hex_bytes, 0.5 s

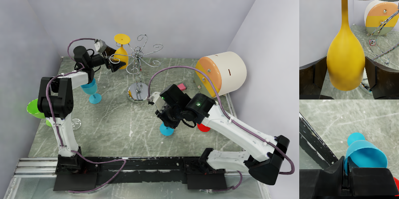R 100 665 281, -39 89 23, 52 0 85, 5. L -131 625 638, 91 -9 40, 40 3 -91, 80. Camera 854, 3 86 52, 100 -4 0

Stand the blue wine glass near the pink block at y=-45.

76F7C38F17F27FA7F8FFF7DB7907588A68378228BE
